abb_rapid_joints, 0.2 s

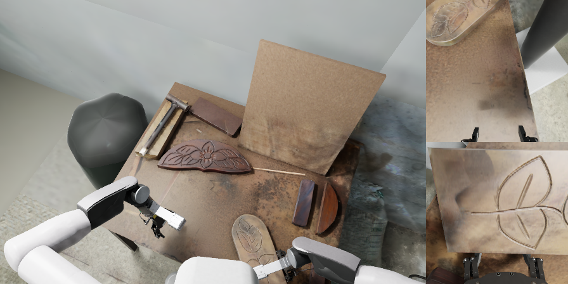R joints 58 74 -107 -125 -12 37 50, 207 -257 20, 1 -1 -100, 95 32 0, 70. L joints -79 62 110 -101 -15 2 -59, 317 191 83, -16 -33 -93, -88 47 -1, 70. Camera 27 33 1292, 48 0 -88, 5 -100 2
T_ROB_R: MoveAbsJ [57.8,74.1,-106.6,-125.1,-11.6,36.8,49.7], vmax, fine, tool0;
T_ROB_R: g_MoveTo 70.4;
T_ROB_L: MoveAbsJ [-79.2,61.8,109.7,-101.3,-14.7,2.3,-59.2], vmax, fine, tool0;
T_ROB_L: g_MoveTo 70.4;

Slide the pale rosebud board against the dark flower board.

T_ROB_R: MoveAbsJ [55.5,71.6,-105.9,-127.7,-8.0,44.6,46.7], vmax, fine, tool0;
T_ROB_L: MoveAbsJ [-80.6,64.6,112.0,-102.4,-6.9,-13.4,-64.8], vmax, fine, tool0;
